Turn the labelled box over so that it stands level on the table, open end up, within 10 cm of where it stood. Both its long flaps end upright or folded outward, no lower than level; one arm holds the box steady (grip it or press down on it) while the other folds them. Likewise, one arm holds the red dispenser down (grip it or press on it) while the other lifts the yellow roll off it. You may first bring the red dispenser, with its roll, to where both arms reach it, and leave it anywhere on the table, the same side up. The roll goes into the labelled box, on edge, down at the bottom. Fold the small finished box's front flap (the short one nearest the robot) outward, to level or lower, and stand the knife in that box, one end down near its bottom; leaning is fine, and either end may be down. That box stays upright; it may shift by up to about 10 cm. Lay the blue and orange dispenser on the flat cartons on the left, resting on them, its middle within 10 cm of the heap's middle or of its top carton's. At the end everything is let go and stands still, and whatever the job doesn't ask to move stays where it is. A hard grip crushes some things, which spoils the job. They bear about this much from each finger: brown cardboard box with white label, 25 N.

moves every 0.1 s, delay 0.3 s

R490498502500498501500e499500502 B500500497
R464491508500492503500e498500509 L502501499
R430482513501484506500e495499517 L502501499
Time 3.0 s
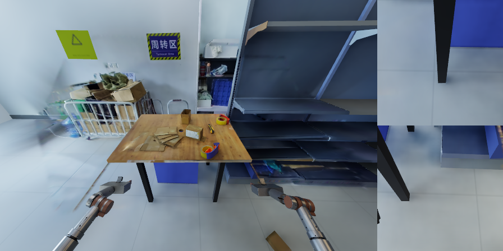C531 R619700380503567574600496500072e620655250 L388697384500565576600500500072e382654250 E500532

R400470514503477509500e493498524
R378458507504471510500e492497531
R364447495505466510500e491495536
R361438478506462509500e490492540
R368434459508459508500e490490541
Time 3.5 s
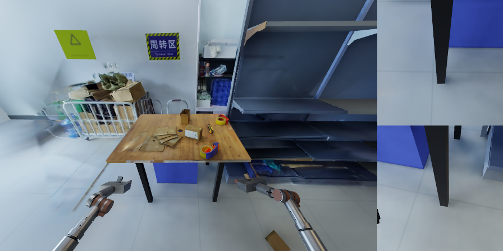C531 R568685384462562569591511540072e617653261 L389697384500565576600500500072e382654250 E500532

R381434442509458507500e491488540
R400440429509460505500e492486539
R421447424509462504500e493485536
R443458426508466503500e495485532
R462469436507472502500e497487526
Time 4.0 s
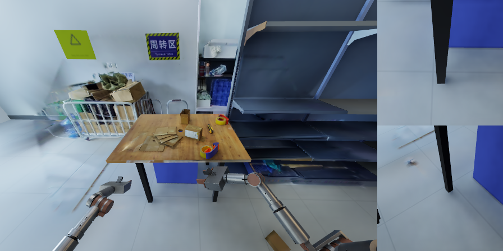C531 R507655359418547532542511590072e613648279 L388697384500565576600500500072e382654250 E500532

R477480450506480501500e498490518
R489489471503489501500e499494510
R497497490501495500500e500498504
hold
hold
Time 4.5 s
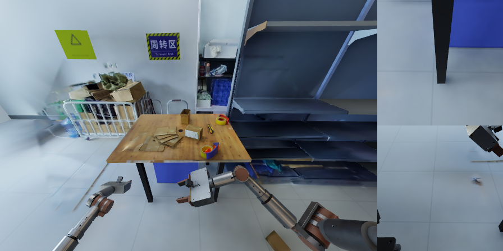C531 R487639328409541496496501600072e610643291 L388697384500565576600500500072e382654250 E500532

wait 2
Le499500500
L501502500499501500500e498500502
L502504500497503500500e496499506
L503505501495505500500e494499509
L505505502495506500500e493498512
L507505502494507499500e492498513
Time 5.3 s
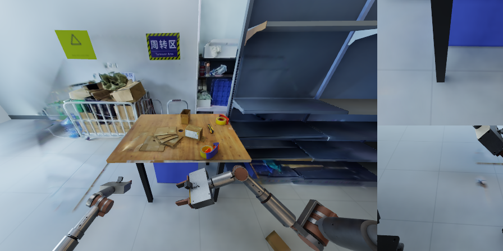C531 R487639328409542495495501600072e610642292 L389698384502567575600500498072e381654252 E500532

L509505501493510499500e490497516
L511503501493512499500e488496517
L513502499493513499500e487495519
L516499498493515498500e487494520
L519496496493517497500e486493522
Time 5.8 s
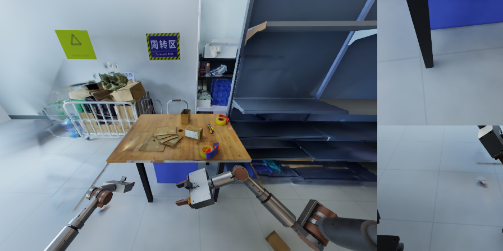C531 R487639328409542495495501600072e610642292 L395702384515576564598497480072e377653259 E500532

L521491496494519496500e485492522
L522486494495521495500e485490523
L522481492497522494500e484489523
L522476490498523494500e484488522
L522471488499524493500e485487523
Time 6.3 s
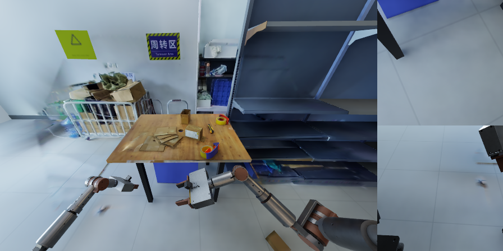C531 R487639328409542495495501600072e610642292 L408698379543580541582485444072e368648272 E500532

L521466487501525492500e485486522
L519463485503525491500e484485520
L517459483504524490500e485485519
L513456482505524489500e486485518
L510455482507523489500e486484517
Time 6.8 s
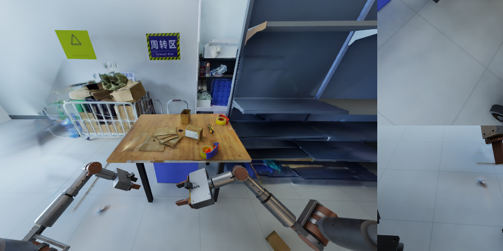C531 R487639328409542495495501600072e610642292 L420680370569571514543477413072e360641284 E500532

L507455482507521489500e487485515
L505456482507520489500e489485515
L502458484508518489500e489486513
L500461485508516490500e490487511
L499466486507514491500e492488510
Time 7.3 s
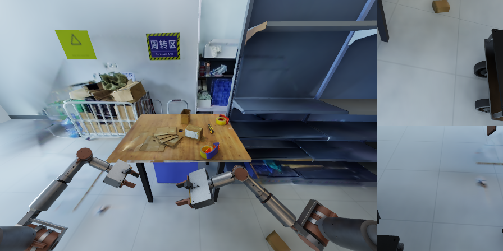C531 R487639328409542495495501600072e610642292 L425656359583554489497485401072e354633292 E500532

L498471488506512492500e493490508
L497476490505509494500e494492506
L498483493504506495500e496494504
L498491496502504497500e498497502
L499497499e499498501
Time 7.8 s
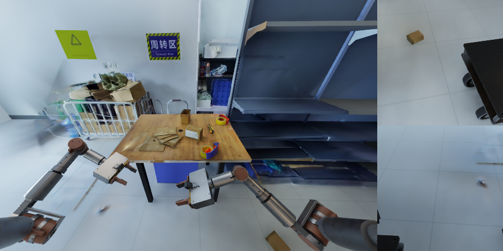C531 R487639328409542495495501600072e610642292 L424640352587544476474498403072e350628296 E500532

hold
hold
hold
hold
B505499499
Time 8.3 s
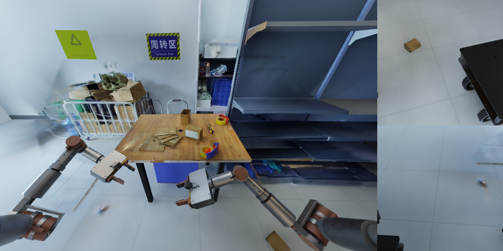C531 R487639328409542495495501600072e610642293 L424638351587542474471500404072e349627298 E500532

B510498499
B515496498
B518495498
B519494498
B519494498
B519494497
B519495497
B519495497
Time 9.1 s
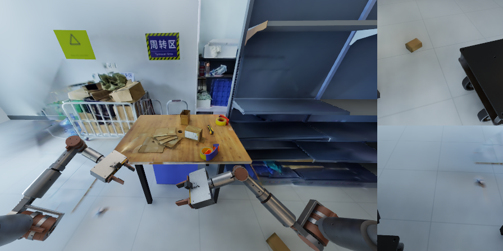C531 R488639331409542494494501600072e611642295 L424637353587542474471500404072e350626299 E500532

B519495498
B519494498
B519494498
B519494497
B519494497
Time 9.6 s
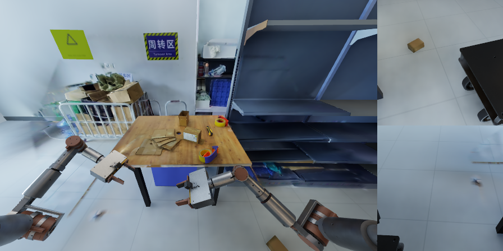C531 R489638332409542495495501600072e613640296 L426636355587542473471500404072e351625302 E500532

B518494497
B518494497
B518495498
B519495498
B519495497
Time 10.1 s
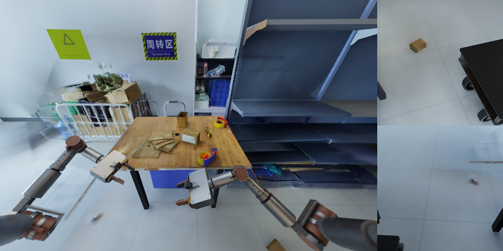C531 R487638329409542495495501600072e610641293 L424637351587542474471500404072e349626298 E500532

B519494497
B519494498
B519494498
B519494497
B519494497
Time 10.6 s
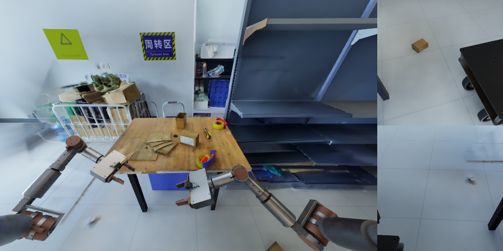C531 R485638330409542496496501600072e608640293 L422636353587542473470500405072e347625300 E500532

B519494497
B519495497
B519495498
B519495498
B519494498
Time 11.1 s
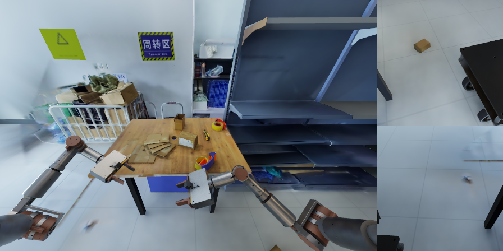C531 R492636330409542496496501600072e614638293 L428634353587542473470500405072e353623300 E500532

B519494497
B519494497
B519494497
B519494498
B519495498
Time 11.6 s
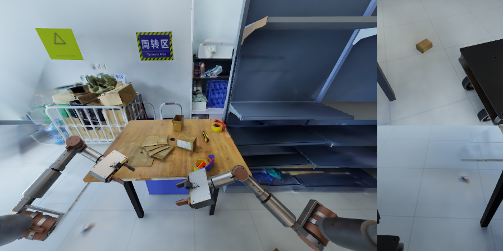C531 R491641330409542495494501600072e614643294 L427639352587542474471500404072e353628298 E500532

B519495498
B518495497
B518494497
B518494497
B519494497
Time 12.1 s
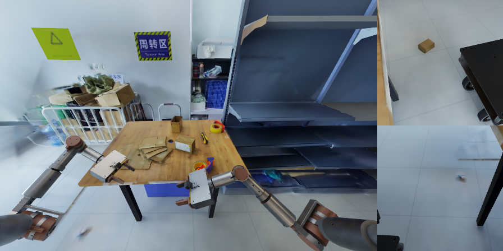C532 R487638330409542495495501600072e610641293 L424637352587542473471500404072e349626299 E500532

B519494498
B519494498
B519494498
B519495497
B519495497
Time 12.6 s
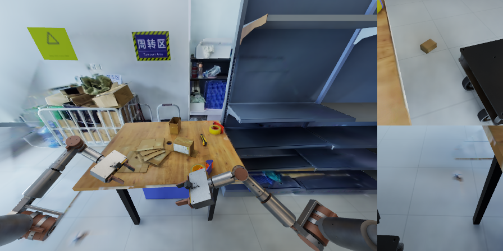C531 R488640328409542496496501600072e610643291 L424639351587542473470500405072e349628298 E500532

B519495497
B519494497
B519494498
B519494498
B519494497
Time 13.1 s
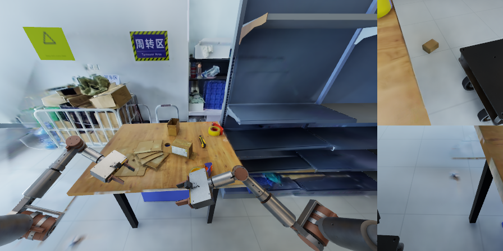C531 R486639329409542495495501600072e609642292 L423638351587542473470500404072e348627298 E500532

B519495497
B519495497
B519495498
B519494498
B519494498
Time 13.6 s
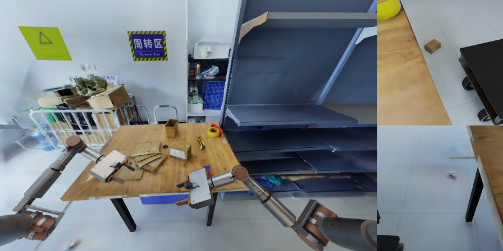C532 R487639330409542495495501600072e610642294 L424638353587542473470500404072e349627300 E500532

B519494497
B519494497
B519494497
B519494498
B519495498
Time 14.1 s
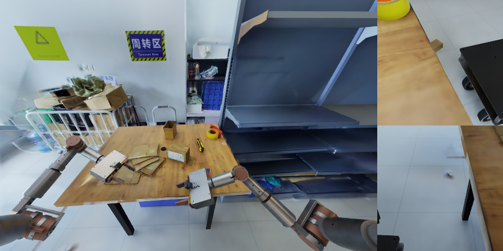C532 R491639328409542496495501600072e614642291 L427638351587542473470500405072e353627298 E500532

B519495497
B519495497
B519494497
B518494498
B518494498
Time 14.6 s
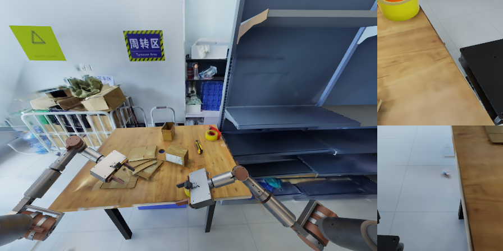C532 R488640328409542495495501600072e611643292 L424639351587542474471500404072e350628297 E500532

B518494498
B519495498
B519495497
B519495497
B519494497
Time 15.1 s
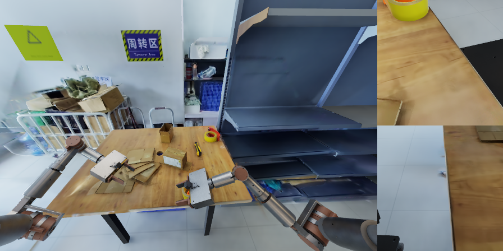C532 R488641327409542495495501600072e611644291 L424639349587542473471500404072e350628296 E500532

B519494497
B519494497
B519494498
B519495498
B519495498
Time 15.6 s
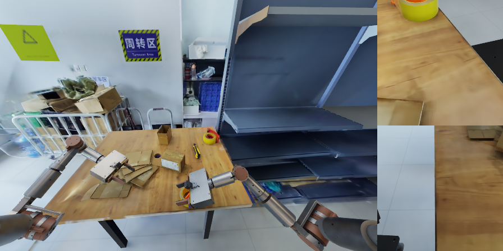C531 R484639330409542496496501600072e607642293 L421638353587542473470500405072e346627300 E500532

B519495497
B519494497
B519494497
B519494497
B519494498
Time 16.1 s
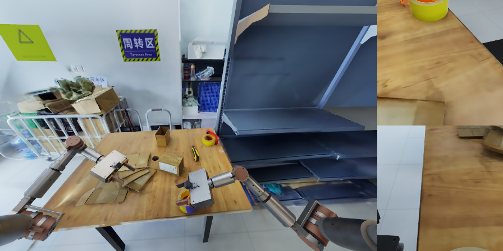C532 R489639324409542495495501600072e612642288 L425637347587542473470500404072e351626293 E500532

B519494498
B519495498
B519495497
B519495497
B519494497
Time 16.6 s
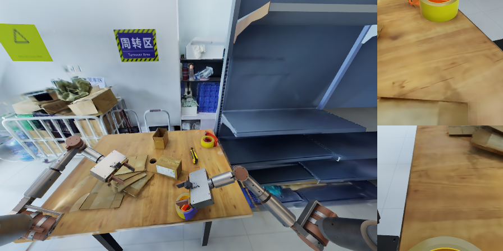C531 R492643329409542495495501600072e615646293 L428642351587542474471500404072e354630298 E500532

B519494497
B519494498
B519494498
B519495498
B519495497
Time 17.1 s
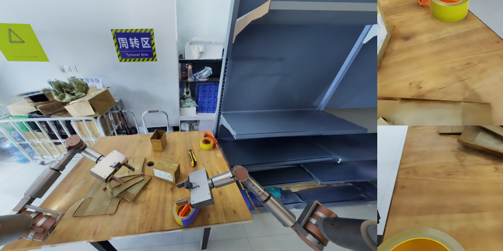C531 R490637325409542494494501600072e613640291 L426636347587542475472500404072e352625293 E500532

B519495497
B519494498
B519494498
B519494498
B519494497
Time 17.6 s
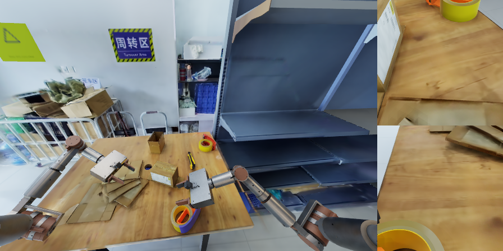C531 R488641331409542495495501600072e611644295 L425640354587542473470500404072e350629301 E500532

B519495497
B519495497
B519495497
B519494498
B519494498
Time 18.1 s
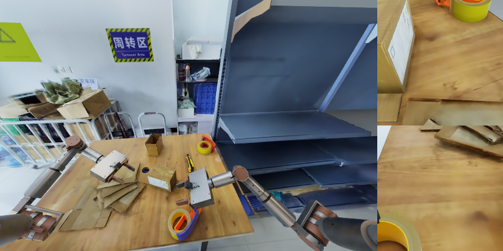C531 R487639329409542495495501600072e610642293 L423638351587542474471500404072e349627298 E500532

B519494498
B519494497
B519495497
B519495497
B519495497
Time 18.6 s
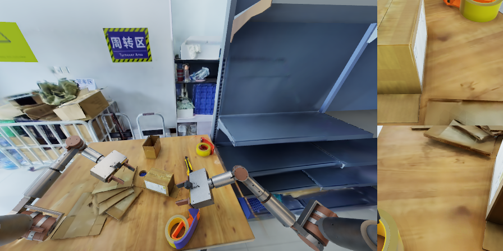C531 R486642336409542496496501600072e609645299 L423641359587542473470500405072e348630306 E500532

B519494498
B519494498
B519494497
B519494497
B514496498
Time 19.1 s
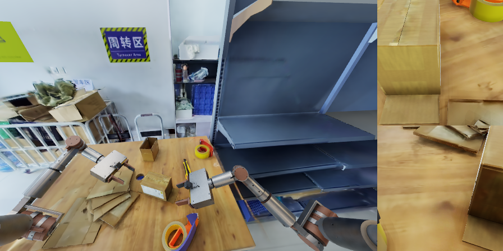C531 R487639330409542497497501600072e609642291 L424638353586542472469500405072e348627301 E500532

B509497499
hold
hold
hold
hold
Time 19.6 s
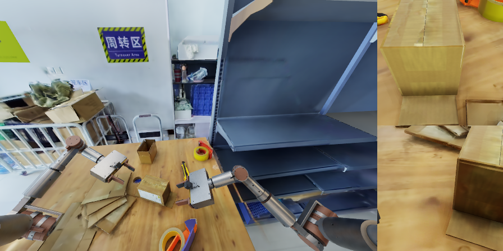C531 R490636333409542495495501600072e613639296 L426634355587542473470500404072e352623302 E500537

E500601
E500601
E500555
E500512
hold
hold
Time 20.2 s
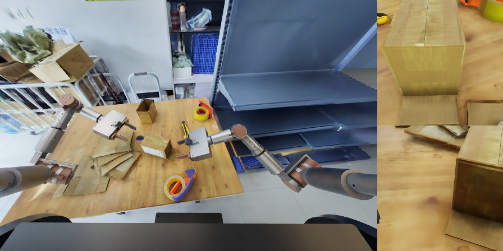C549 R490634326409542496496501600072e613637289 L427632349587542473470500405072e352622296 E500550

L504511502499500498500e505505498
L512537506498499492500e517514497
L520555504497499489500e526519495
L518546498496499492500e523515496
L509519498498500496500e510507498
L502503499
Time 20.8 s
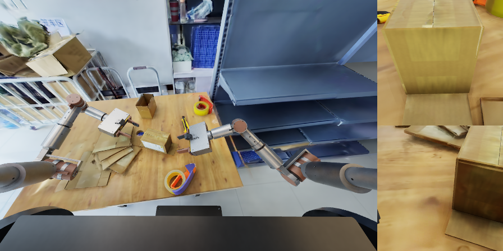C551 R490633326409542496496501600072e613636289 L431645351591533473471502404072e356624295 E500552

hold
hold
hold
hold
R499503501e499501498
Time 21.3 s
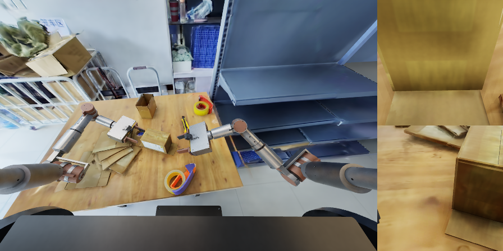C551 R490633326409542496496501600072e612636288 L434651350592529472471501404072e361627294 E500552

R496509504500499502500e496503496
R492517509499498504500e493504493
R489525512499499505500e489506490
R489529513499500506500e488506488
R490532511499500506500e488506488
R492532510499501505500e488505489
R494527508499502504500e490504491
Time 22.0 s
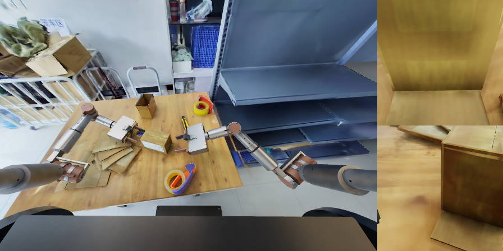C551 R486643331406535494493500600072e609638285 L434651350592529472471501404072e361627294 E500552

R497516504e494502494
R499506501e498501498
hold
hold
hold
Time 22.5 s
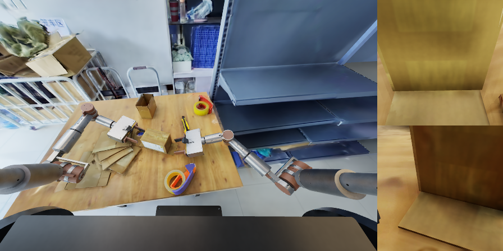C551 R483654335404529495495500600072e604640281 L434651350592529472471501404072e361627294 E500552

hold
R494501500500500500460 L505502499499499500468
R488502499500500500460 L510504497499499500468
R491500499500500500460 L507503497500500501488
R492501500500500500472 L507503497
R488502500500500500489 L510504496
